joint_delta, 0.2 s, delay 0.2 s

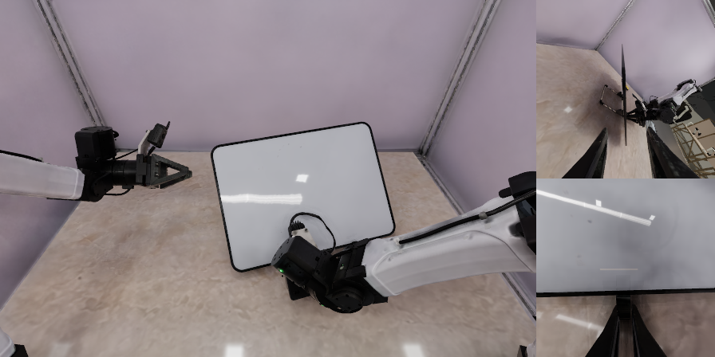R joints 64 108 56 -8 31 40, 254 -68 18, 64 15 -75, 26 -96 2, 13. L joints -6 108 60 29 77 -29, 397 196 191, 11 -99 -8, -66 -13 74, 48. Camera -86 2 583, 76 0 -65, 0 -100 -1

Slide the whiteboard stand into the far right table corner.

R452534573452521532487
